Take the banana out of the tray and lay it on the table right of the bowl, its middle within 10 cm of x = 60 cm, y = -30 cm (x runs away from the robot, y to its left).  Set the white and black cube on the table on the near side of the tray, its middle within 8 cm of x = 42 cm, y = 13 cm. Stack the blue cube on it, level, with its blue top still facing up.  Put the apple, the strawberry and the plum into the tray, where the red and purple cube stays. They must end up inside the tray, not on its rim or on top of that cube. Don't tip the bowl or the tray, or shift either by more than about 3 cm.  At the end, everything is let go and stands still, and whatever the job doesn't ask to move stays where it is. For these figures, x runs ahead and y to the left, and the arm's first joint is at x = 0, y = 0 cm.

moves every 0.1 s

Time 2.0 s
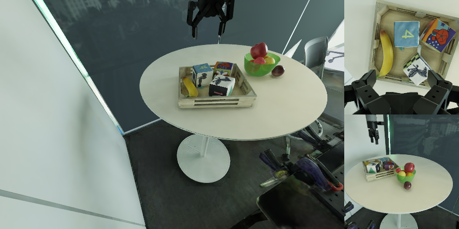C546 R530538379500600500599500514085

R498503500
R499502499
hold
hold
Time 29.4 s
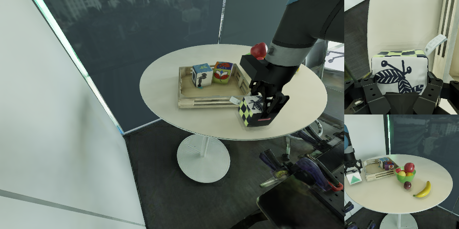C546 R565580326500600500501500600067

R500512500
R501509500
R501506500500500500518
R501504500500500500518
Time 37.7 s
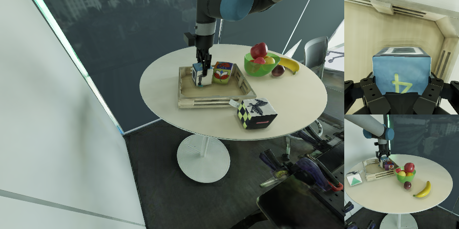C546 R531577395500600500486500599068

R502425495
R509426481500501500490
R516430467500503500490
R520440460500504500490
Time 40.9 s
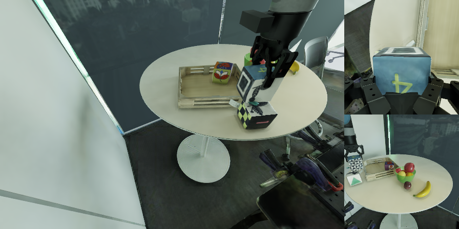C546 R562558332500600500500500600068

R515512469
R508507484
R503503493
R501501497
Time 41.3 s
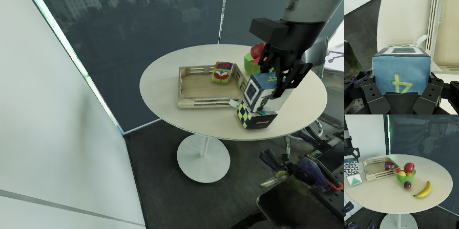C546 R565560326500600500502500600068

hold
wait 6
R500504501
R500509501
R500511501
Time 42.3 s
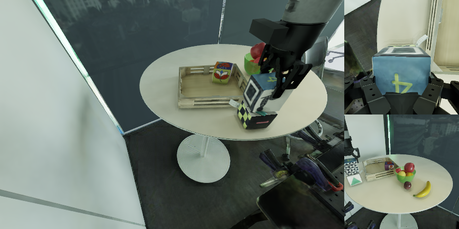C546 R565560326500600500502500600068

R500511500
R501510499
R501508499
R501506499500500500517
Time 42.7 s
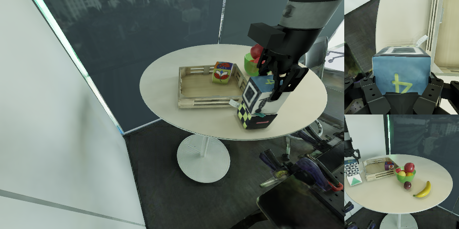C546 R565562326500600500502500600068

R501505499500500500517
R501504499500500500517
R501503498500500500517
R501503498500500500515
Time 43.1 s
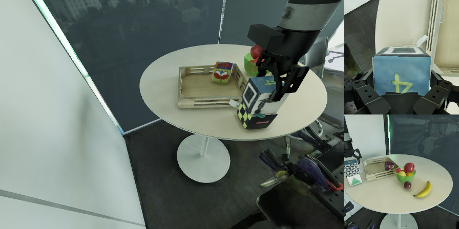C546 R565563326500600500502500600085

R501502498
R501501499
hold
hold
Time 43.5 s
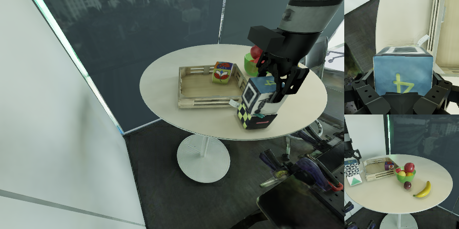C546 R565563326500600500502500600085

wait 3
R500490500
R500481500
R501466504
R503453508500501500500
R509448523500507500500
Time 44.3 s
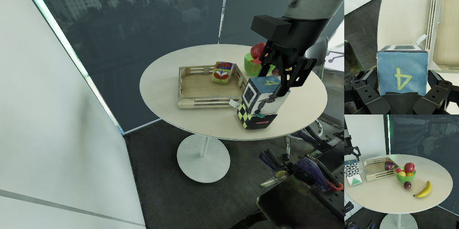C546 R565557326500600500502500600085

R515446536500512500500
R518451543500515500500
R519457546500516500500
R516466539500514500500
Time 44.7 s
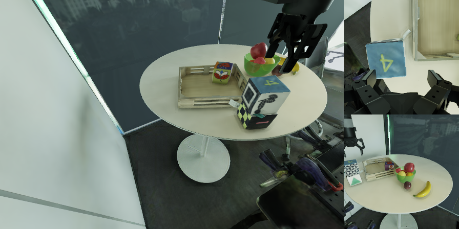C546 R569545335500600500512500599085

R513474533500512500500
R509483522500508500500
R505490514500505500500
R503495508
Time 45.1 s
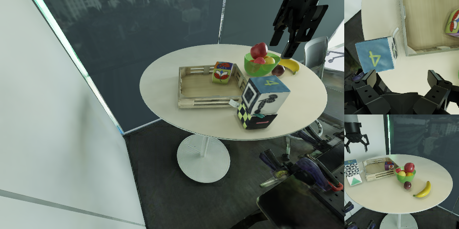C546 R572540341500600500520500598085

R501498505
R500499503
R500499502
hold
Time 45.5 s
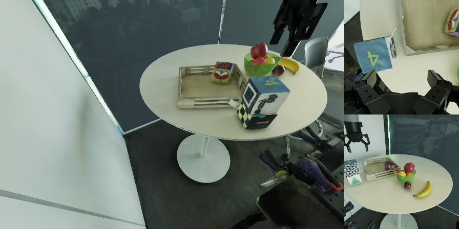C546 R572540342500600500521500598085

hold
R501500511500502500500
R506501540500508500500
R515503583500517500500
R530509629500526500500
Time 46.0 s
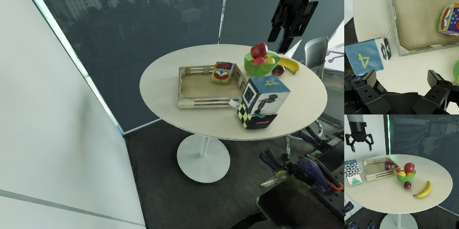C546 R573540351500600500527500596085

R528509614500523500500
R546519639500529500500
R538517604500522500500
R555527624500526500500
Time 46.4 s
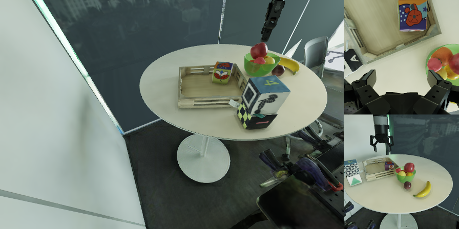C546 R582543381500600499547500588085

R544523593500520500500
R559532607500523500500
R566537604500523500500
R555531582500519500500
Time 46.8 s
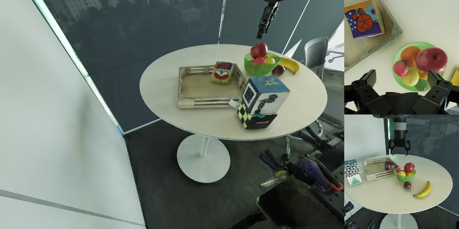C546 R595550406500600499563501578085

R548528566501515500500
R532519541501510500500
R519512525501506500500
R510506513500503500500
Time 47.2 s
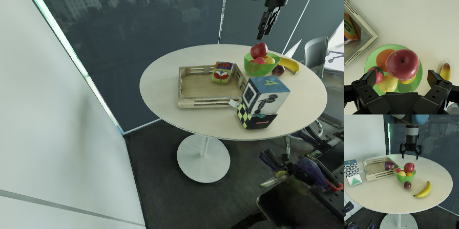C546 R604555418500600500570500571085

R505503506
R502501503
hold
hold
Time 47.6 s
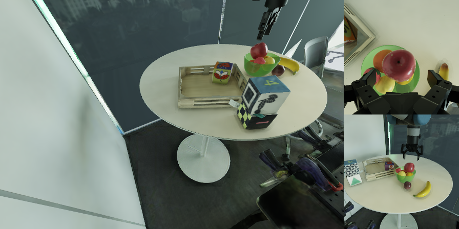C546 R605556419500600500571500571085

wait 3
R499506497
R498511496
R497515495
R497519495
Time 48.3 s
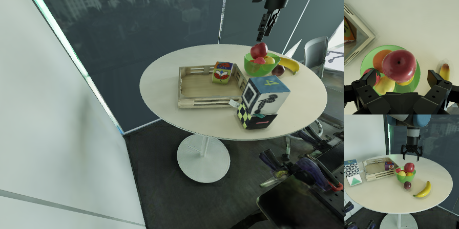C546 R605557419500600500571500571085

R497522496
R498525497
R498524497
R498525498
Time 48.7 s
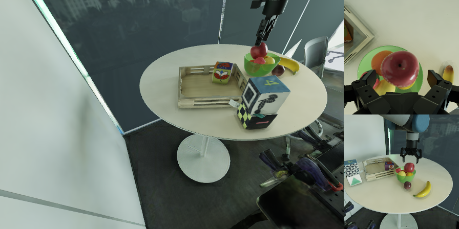C546 R605562419500600500571500571085

R498525498
R499526498
R499524498
R499521498
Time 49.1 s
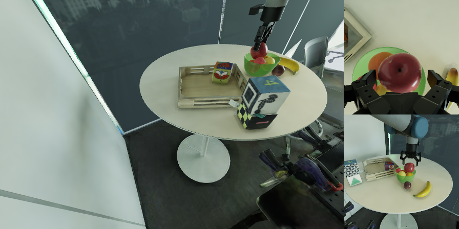C546 R605568419500600500571500571085

R499517498
R499513498
R499509498
R499506498500500500460
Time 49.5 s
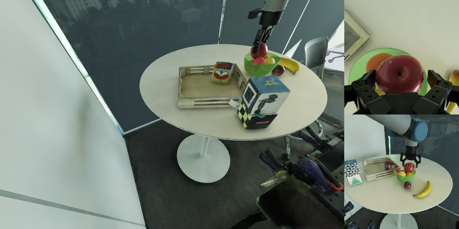C546 R605571418500600500571500571085

R499505498500500500460
R499504499500500500460
R499503499
R499502499500500500460
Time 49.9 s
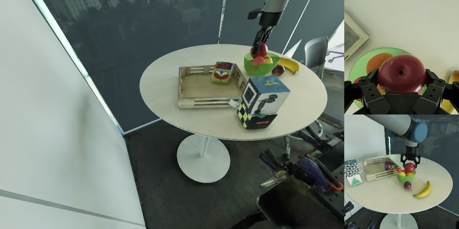C546 R605571419500600500571500571072

R499502498499500500460
R499502498499500500460
R499502498499500500460
R499502498
R499502498
R499502498
R499502498
R499492498
R499481498
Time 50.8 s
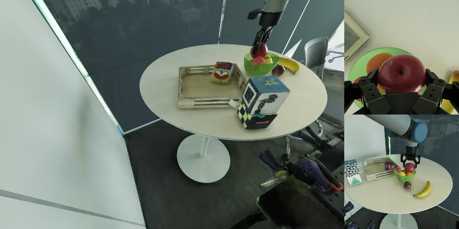C546 R605571418500600500571500570071

R499463497
R498445497
R487436486500505500490
R476431475501510500490
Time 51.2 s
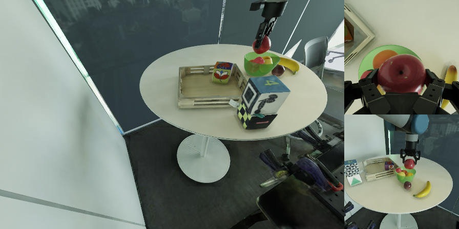C546 R604562417500600499572501570071

R469437467501514500490
R465444463501516500490
R469456467501515500490
R474466472501513500490
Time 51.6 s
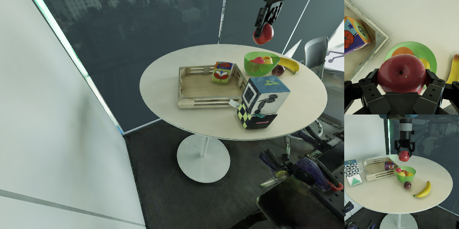C546 R596549409500600499580500561071

R482477480500509500490
R489485487500505500490
R494490492
R497494496
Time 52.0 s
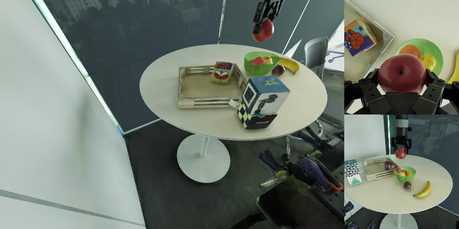C546 R593545406500600499583501556071

R498495497
R499496498
R499496499
R500497499
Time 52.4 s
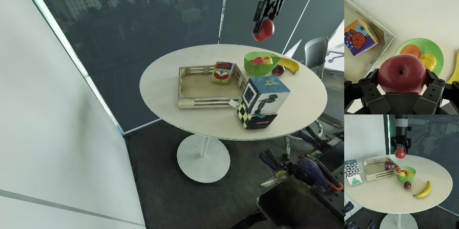C546 R593544405500600499583501556071

hold
hold
hold
hold
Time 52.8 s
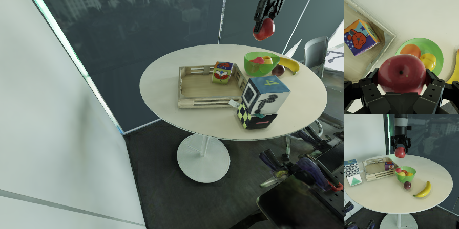C546 R593544405500600500583500556071

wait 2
R497503499500501500490
R490507495500504500490
R480515488500507500490
R467523478500512500490
R456532468500516500490
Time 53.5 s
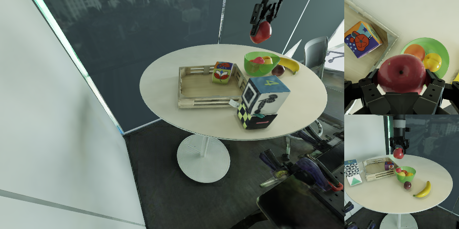C546 R589547403500600500586500551071

R446538458500520500490
R439544448500523500490
R436548440500525500490
R436549433500527500490
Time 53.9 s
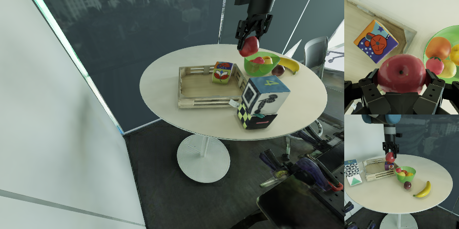C546 R575557392500600499594500535071

R439549429500527500490
R444547428500526500490
R450543430500525500490
R458538436500522500490
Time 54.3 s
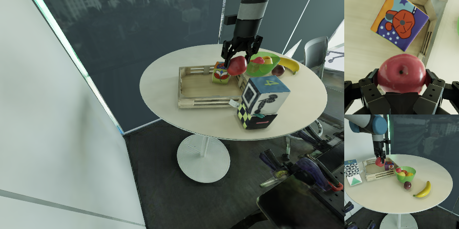C546 R561568375500600499599500514071

R467531445500518500490
R477523459500514500490
R485515473500509500490
R492509484500505500490
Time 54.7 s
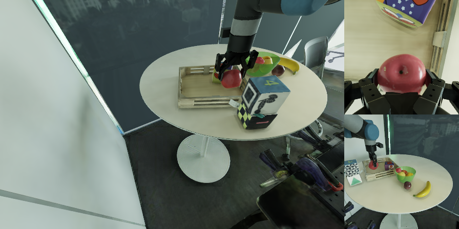C546 R554574364500600499600500502071

R496505491
R498502496
R499501498
hold
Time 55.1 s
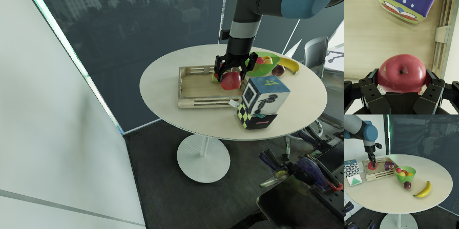C546 R554575363500600499600500500071

hold
R500506499
R500512500
R500515500
R500519500
R500522500
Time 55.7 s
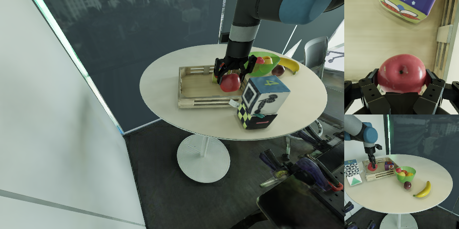C546 R554578363500600500600500500071

R500524500
R500522500
R500519500
R500515500
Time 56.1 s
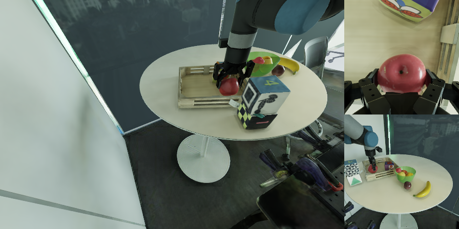C546 R554582363500600500600500500071

R501512500
R501509500
R501507500500500499514
R501505500500500499514
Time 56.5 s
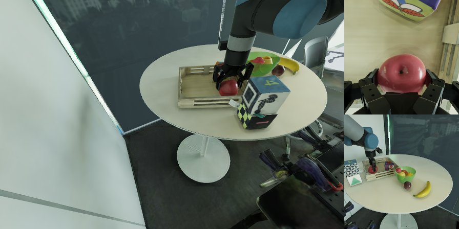C546 R554584363500600500600500500071

R501504500500500499514
R501503500500500500514
R501503500500500500511
R501503500
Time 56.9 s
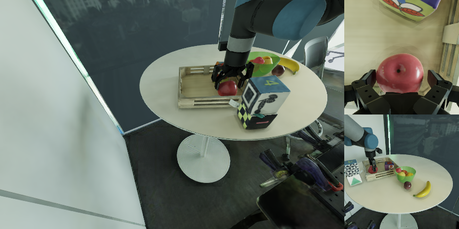C546 R554584363500600500600500500085

R500502500
hold
hold
hold
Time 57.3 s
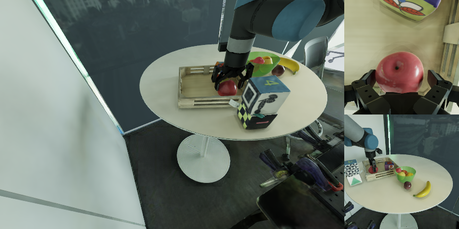C546 R554585363500600500600500500085

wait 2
R500489500
R500479500
R501460501
R502444503
R515436513500505499500
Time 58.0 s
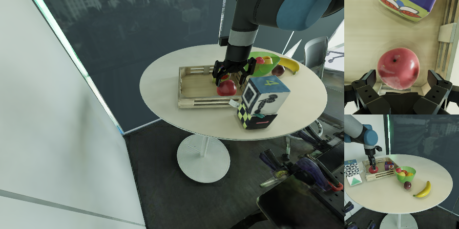C546 R554578362500600500600500500085

R527433523499511498500
R535439530499514497500
R540447533499517497500
R535458529500515497500
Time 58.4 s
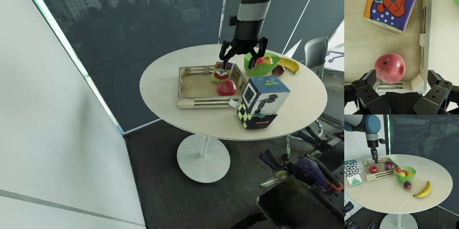C546 R561564368502600498599498490085

R530467524500513498500
R520477517500509499500
R512485511501505499500
R507490506
